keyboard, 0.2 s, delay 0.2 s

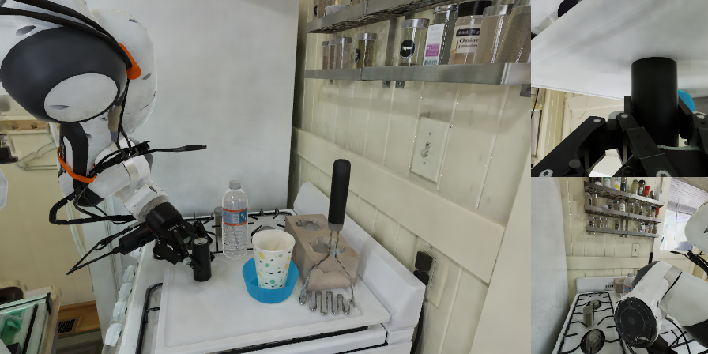R -127 404 591, 74 51 -44, 51 0 86, 38. Camera 513, 1 32 95, 100 -3 0

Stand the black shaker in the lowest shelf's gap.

> d1 r47 w1 e1 x38
